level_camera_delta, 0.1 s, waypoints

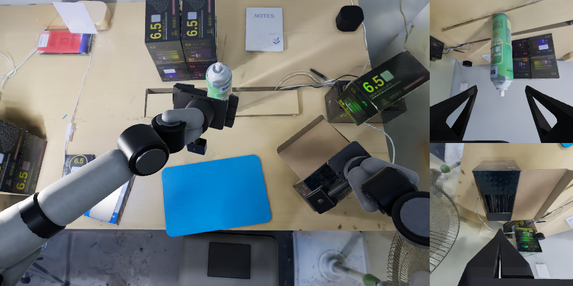R 283 557 104, 31 92 23, -60 0 80, 0. L -26 521 276, 21 61 76, -96 0 27, 89. Camera 750, -3 96 29, 100 4 0

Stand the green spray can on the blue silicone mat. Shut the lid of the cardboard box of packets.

R495502500499500500500 L500500501500500499500
